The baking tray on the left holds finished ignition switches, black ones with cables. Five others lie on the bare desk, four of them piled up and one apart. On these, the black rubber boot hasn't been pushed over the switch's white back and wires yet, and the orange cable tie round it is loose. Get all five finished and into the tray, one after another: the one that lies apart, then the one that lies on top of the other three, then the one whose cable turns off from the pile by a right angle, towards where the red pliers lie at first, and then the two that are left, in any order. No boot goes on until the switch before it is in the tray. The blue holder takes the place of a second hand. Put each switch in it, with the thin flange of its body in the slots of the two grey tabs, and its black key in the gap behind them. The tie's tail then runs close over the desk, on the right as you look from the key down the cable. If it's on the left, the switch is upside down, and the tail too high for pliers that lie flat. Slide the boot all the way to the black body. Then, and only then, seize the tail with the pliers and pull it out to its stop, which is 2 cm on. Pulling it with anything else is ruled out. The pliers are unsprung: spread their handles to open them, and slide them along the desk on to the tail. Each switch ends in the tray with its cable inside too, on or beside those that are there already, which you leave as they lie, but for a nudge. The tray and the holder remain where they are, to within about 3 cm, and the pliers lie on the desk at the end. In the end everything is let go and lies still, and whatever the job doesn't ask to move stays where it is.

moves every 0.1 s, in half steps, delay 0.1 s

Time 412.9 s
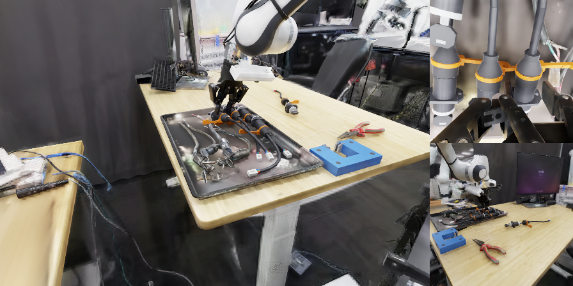C528 R508568442476596511414484451040e604455365

R571414511490516491500
R579444517491516493500
R583472520491516493500
R557486508492512497500
R555490509492512497500
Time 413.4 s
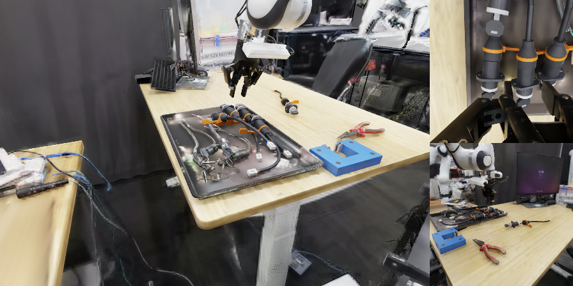C528 R522558449482598511409488460040e609448362

R556486513492512495500
R567484519492514495500
R547478512492510497500
R549478516492512497500
R554478518492512497500
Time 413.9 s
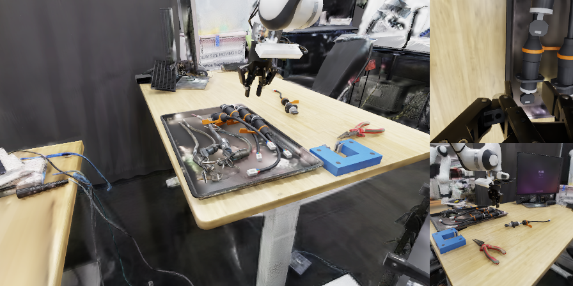C528 R535560455487599510406491467040e612447363

R563478525490514497500
R543478518491512499500
R543478522491512499500
R546478525491512499500
R555480532490514497500
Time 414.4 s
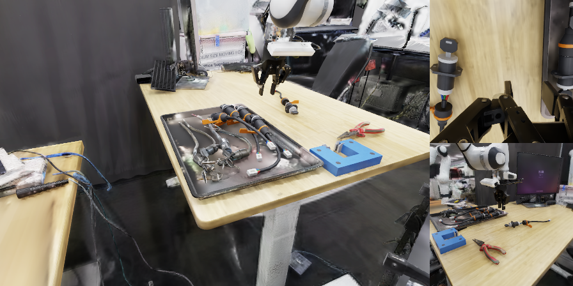C528 R548561460492599509403494476040e615447365

R535480525491510499500
R536482527491512499500
R537486531491512499500
R548490537491514499500
R529492532492510501500
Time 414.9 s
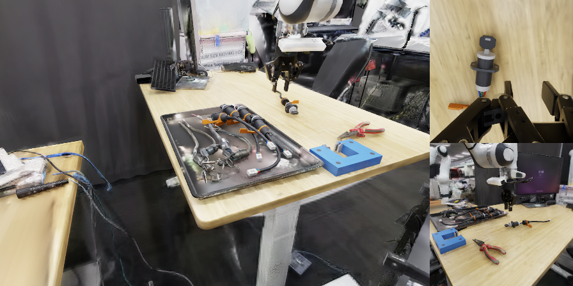C528 R562560466497600506401498484040e618448366

R529498532492512501500
R525502531490512502500
R522504530490512502500
R518504530493510503500e493528520
R502500521493506505500e490522514
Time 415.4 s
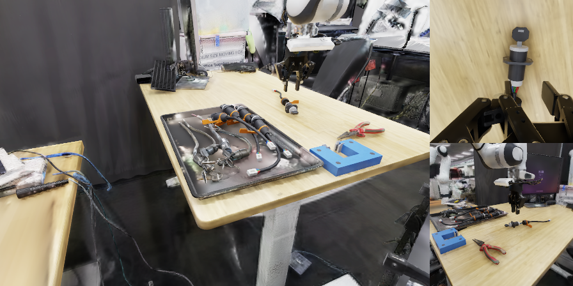C528 R573561472501600504400501492040e620450368

R487506511493504505500
R476508505495502504500
R471512503495500504500
R471512503495500504500
R472510504495502504500
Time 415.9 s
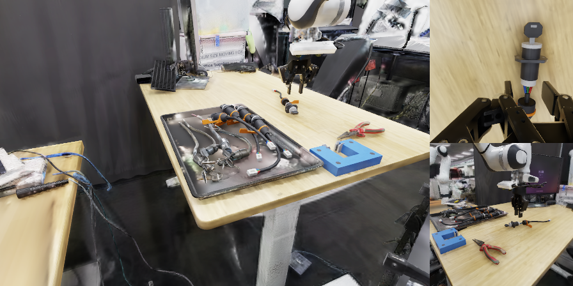C528 R576565473502600502400502496040e620453370

R472508506
R472508506
R470506505
R470500505
R471496507
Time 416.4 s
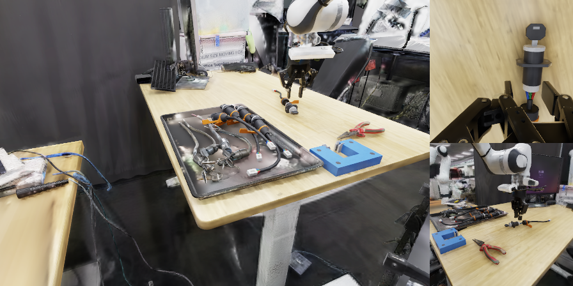C528 R576569473502600501400502497040e619455371

R471492507
R471490507
R471490507
R471490507
R476492505
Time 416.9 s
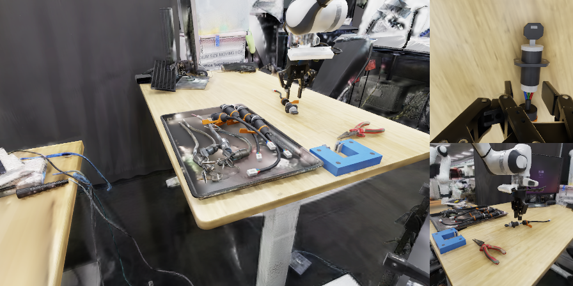C528 R575569474501600501400501497040e619455372

R485494501
R496498500
hold
hold
hold
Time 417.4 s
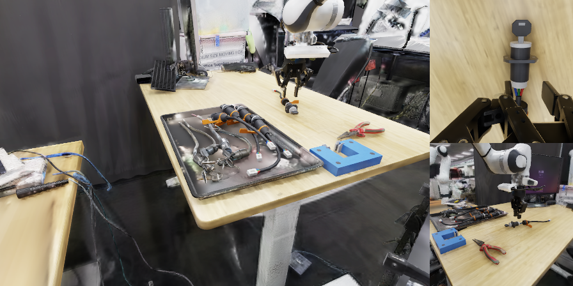C528 R572568474500600500400500498040e618456372

hold
hold
hold
R501504497502502499500
R502510495506502500500
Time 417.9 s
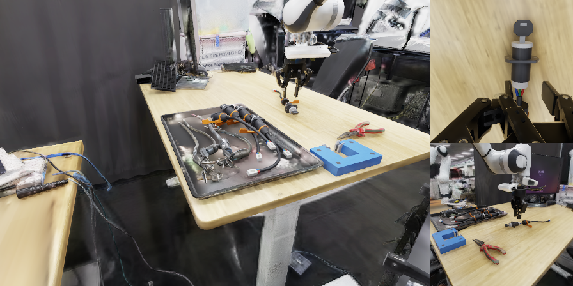C528 R573568474500600500400500497040e618457372

R502512495506502500500
R502516495511502500500
R502518493513502499500
R503516492513502499500
R505514492510502498500
R505512492507502497500
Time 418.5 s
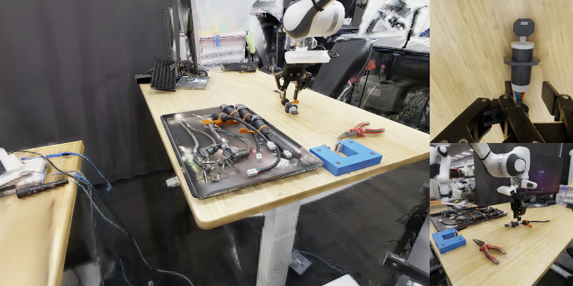C528 R572571474499600503400499497040e617457372

R506512493507502497500
R505514496507502497500
R505518496507502497500
R504522499507502497500
R504524499507502497500
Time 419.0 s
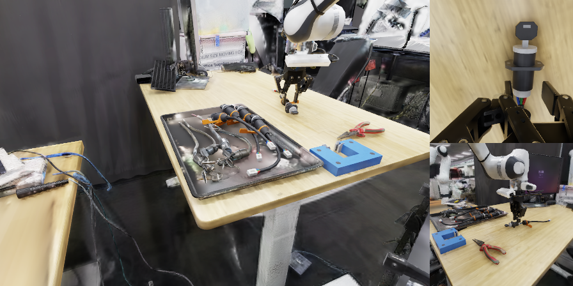C528 R573574474499600503400499496040e617457372

R502524499507502497500
R503524501507502497500
R503522501507502497500
R503520501507504497500
R503514501507504497500
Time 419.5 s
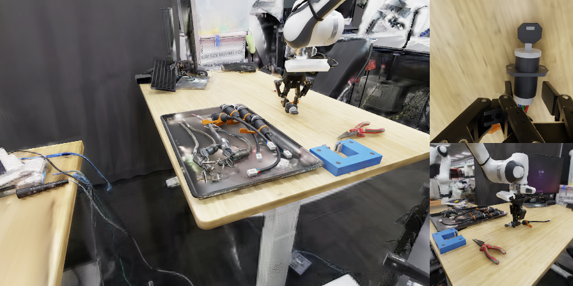C528 R573578474499600504400499496040e617458373

R503510501507504497500
R501506502507504497500
R501504502507504497500
R500502500507504497500
R503502501507504497500
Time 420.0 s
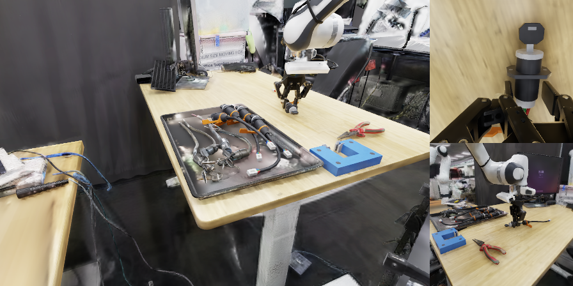C528 R573579474499600504400499496040e617459373

R501502497506502498500
R502500495
R502498495
R503494497
R503492497
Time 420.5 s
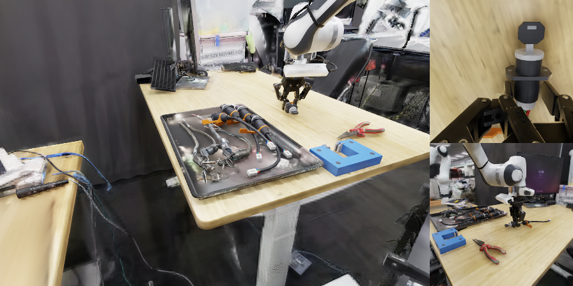C528 R573580474500600507400500498040e616459373

R503492497
R503494497
R501496497
hold
hold
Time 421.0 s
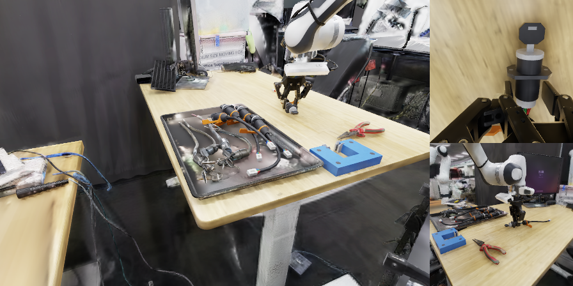C528 R573579474500600507400500498040e617458373

hold
hold
R500502500500500500460
R500502500500500500460
R500502500500500500464
R500500500500500500473
